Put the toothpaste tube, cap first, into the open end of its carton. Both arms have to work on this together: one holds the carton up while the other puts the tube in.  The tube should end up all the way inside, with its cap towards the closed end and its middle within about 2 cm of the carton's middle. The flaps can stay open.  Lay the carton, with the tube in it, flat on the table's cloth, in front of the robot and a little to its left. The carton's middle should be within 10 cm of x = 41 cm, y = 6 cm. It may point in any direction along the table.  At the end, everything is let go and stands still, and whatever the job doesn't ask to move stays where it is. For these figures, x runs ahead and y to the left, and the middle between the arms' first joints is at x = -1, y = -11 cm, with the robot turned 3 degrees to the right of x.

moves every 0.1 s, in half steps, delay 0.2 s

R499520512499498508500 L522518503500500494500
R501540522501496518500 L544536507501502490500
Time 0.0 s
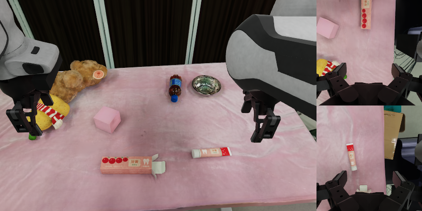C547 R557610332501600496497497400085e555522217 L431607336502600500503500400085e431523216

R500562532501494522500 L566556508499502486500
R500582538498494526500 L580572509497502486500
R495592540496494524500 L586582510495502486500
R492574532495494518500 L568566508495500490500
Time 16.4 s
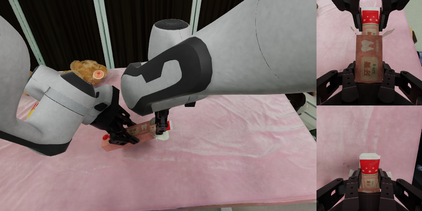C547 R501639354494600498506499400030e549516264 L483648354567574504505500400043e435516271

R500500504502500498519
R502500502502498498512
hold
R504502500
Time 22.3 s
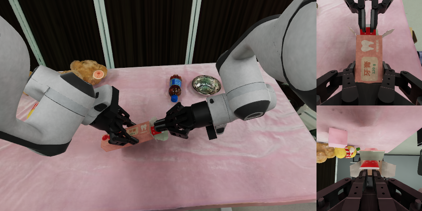C547 R500639355406534495506501400010e553522287 L483648354567575504505500400043e435517271

R480530493
R478530493498500494500
R484530493498500494500
R490528493498500494500
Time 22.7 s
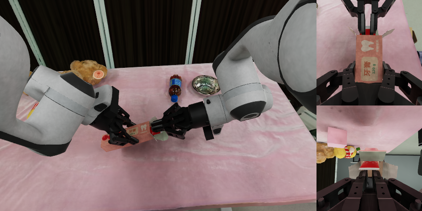C547 R498640355406534495506501400010e552523287 L483648354567575504505500400043e435517271

R494528494500500494500
R495526492500500494500
R495526492498500494500
R495526492 L502496500
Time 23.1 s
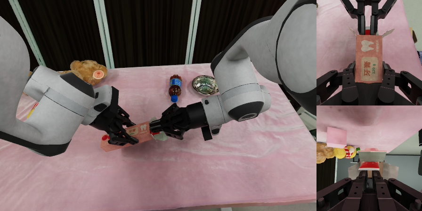C547 R497640355406534495506501400010e552523288 L483648354566575504506500400043e435517271

R497522492 L504494500
R498518494 L506490502
R500514496 L508486505
R500512496 L508486505
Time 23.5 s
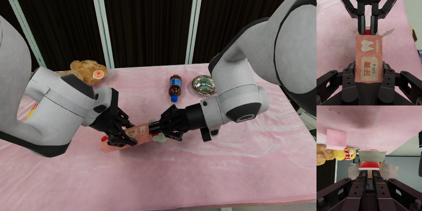C547 R496642355407535495505500400010e551523288 L482650353566575503506499400043e435517272

R500512496 L508486505
R500510496 L506486504
R502510496 L504488504
R502508496 L504488502
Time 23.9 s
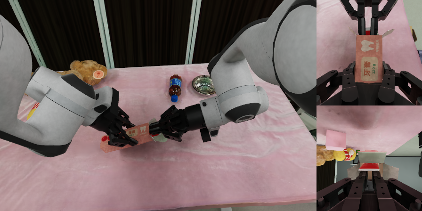C547 R496643355407536495505500400010e551523288 L482650354566575503505500400043e435517272

R504510496 L502488502
R504510496 L502490502
R504510496 L502490502
R504510496 L502490500
R504510496 L502492500
R504510494 L502492500
R504510494 L502492500
R504510494 L500492500
R504510494 L500494500
R504510494 L500494500
R504512494 L500496500
R506512494
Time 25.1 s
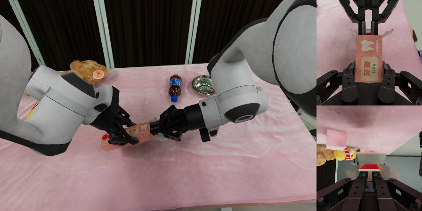C547 R495642355406535496505500400010e551523288 L483649354566575503505500400043e435517271

R507512492
R507512492
R507512492
R507512492
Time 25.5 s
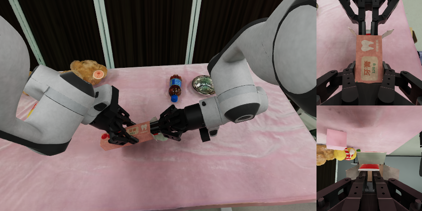C547 R495642355406535496505500400010e551523288 L483648354567574504505500400043e435517271

R507512492
R507512492
R507512492
R507512492
R508504497500498506500
R510498501499496516500
R530492502499496516500
R548492503497498512500 L498506498
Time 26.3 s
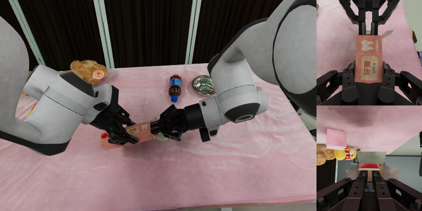C547 R495642355406534496505501400010e551523288 L483647354567574504505500400043e435516271

R546496505498498506500 L494512498
R558498506 L490516499
R566498508 L488518499
R574498509 L486518501
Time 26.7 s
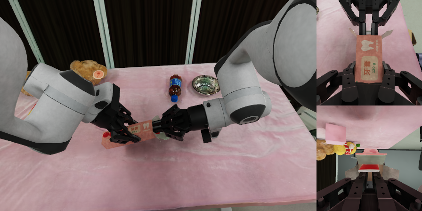C547 R497640355404528495505500400010e553524290 L485646354568573503505500400043e435516270

R569498511 L486518501
R568506508500498494500 L486518501
R560508506 L488516501
R552510505 L490514501
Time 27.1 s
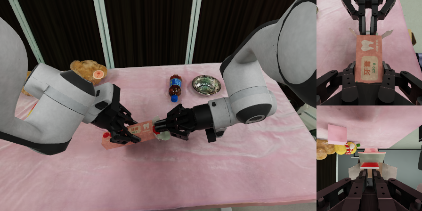C547 R501640355404528495505500400010e554524290 L484646354568574503505500400043e435516270

R546508505 L496512502
R542512505 L498508502
R534508506 L502508500
R526502508 L506508498
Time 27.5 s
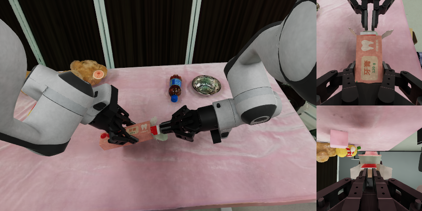C547 R505642355405530496504500400010e555524291 L482647354567574504507500400043e435516270

R520492507 L508508499
R519484509 L508508499
R517478509 L508506499
R517476509 L508504501
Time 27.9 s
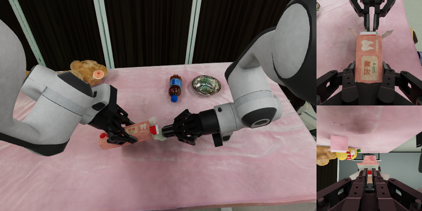C547 R507646354405530496504499400010e555526294 L482647354567574504506500400043e435516270

R517476509 L508500501
R517476509 L506500500
R518476507 L504498500
R512478505
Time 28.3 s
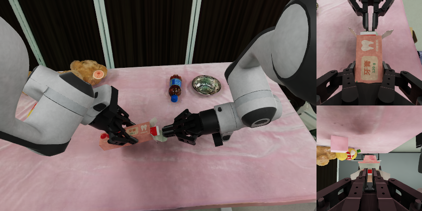C547 R507646355405531495505500400010e555526294 L483648354567574504505500400043e435517271

R506484500
R500490498
R498494496
R496496496
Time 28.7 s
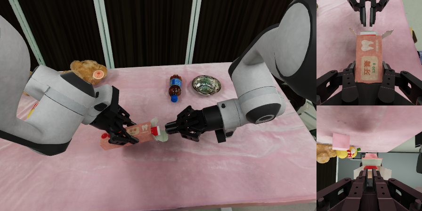C547 R509644356405530494506501400010e556526294 L483648354567574503505500400043e435517271

R498496498
R498496498
R498496498
R498496498
